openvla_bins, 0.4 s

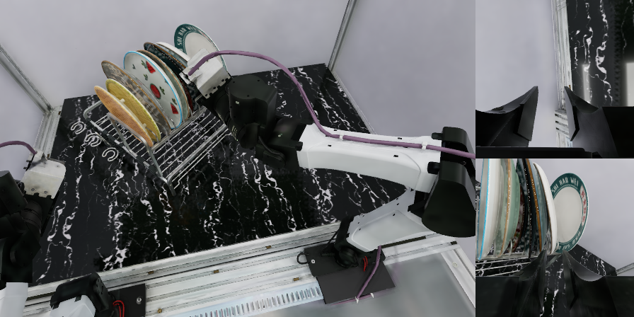R -54 -163 585, -50 -71 50, 76 -63 -13, 19. L -461 116 549, -57 -20 80, 74 31 60, 36. Camera 716, 0 -57 -82

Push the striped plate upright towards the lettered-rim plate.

128 128 129 127 127 127 53 128 128 128 128 128 128 104
